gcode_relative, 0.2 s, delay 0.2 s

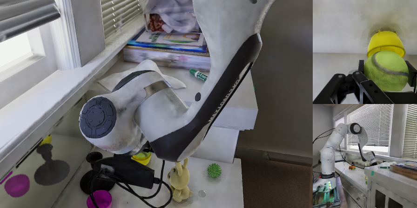R 583 -15 55, 17 -64 -75, 96 27 -1, 62. Camera 273 451 546, 42 -74 -52, -87 -49 0

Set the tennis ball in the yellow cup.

G91 G1 X0.0 Y0.8 Z-4.6 A0.0 B0.0 C0.0 S22.2
